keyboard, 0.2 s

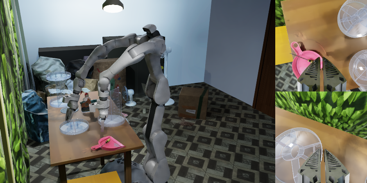R -585 933 1845, -30 91 -29, -69 0 72, 16. L -256 873 1582, -7 100 1, -14 -2 99, 10. Base. Camera 957, 0 34 94, 100 0 0

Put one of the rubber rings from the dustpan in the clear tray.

L> a15 w18 e2 j1 x6
